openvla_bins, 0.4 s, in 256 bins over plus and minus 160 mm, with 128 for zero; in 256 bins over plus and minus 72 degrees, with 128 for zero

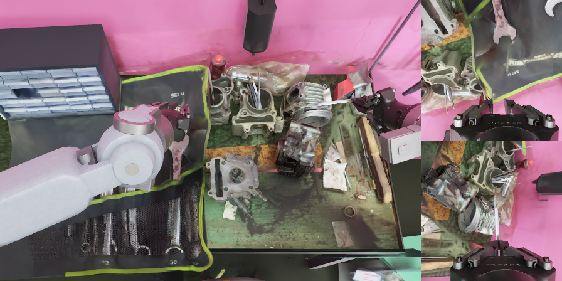R 304 -84 779, -21 -31 93, -26 -89 -36, 3. L -65 -77 810, 18 -33 93, -97 -24 10, 20. Camera 918, 0 -39 -92

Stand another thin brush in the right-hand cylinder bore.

88 93 113 138 138 69 0 128 128 128 128 128 128 49
